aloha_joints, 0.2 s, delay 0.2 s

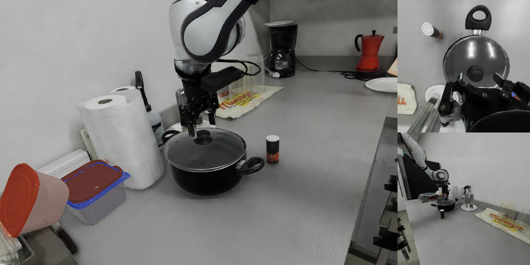R joints 11 37 0 -95 -2 131 13, 666 130 165, -3 0 -100, 1 100 0, 88. Camera 251 606 483, 60 -66 -45, -78 -62 -13
[0.192, 0.645, -0.005, -1.664, -0.029, 2.284, 0.229, 1.00]

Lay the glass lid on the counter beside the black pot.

[0.185, 0.675, -0.005, -1.666, -0.029, 2.342, 0.219, 1.00]
